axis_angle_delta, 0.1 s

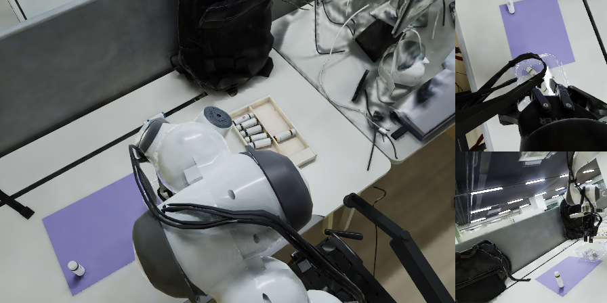R 502 -51 108, 14 37 -92, 94 -33 1, 38. Camera 37 102 1117, 41 -30 -86, -59 -81 0

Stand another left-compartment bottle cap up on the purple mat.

position: 0.6 -4.3 0.5; rotation: -0.95 0.23 -0.22 8.1; gripper: 3.8
